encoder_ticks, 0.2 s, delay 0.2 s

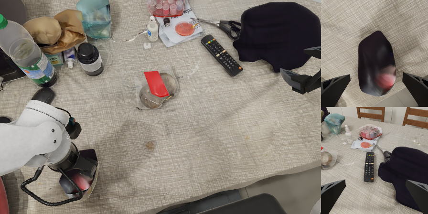R joints 12 30 -34 -113 59 14 24, 356 -408 213, 75 32 -58, 39 -92 -1, 89. L joints 154 41 -123 -124 -132 43 35, 268 214 125, -6 4 -100, -58 -82 0, 90. Camera 101 27 879, 33 -9 -94, -26 -96 0
2184,2391,1656,759,2722,2203,2321,89,3797,2517,653,636,546,2536,2450,90

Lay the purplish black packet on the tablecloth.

2184,2391,1656,759,2722,2203,2321,89,3871,2639,677,721,538,2498,2398,90
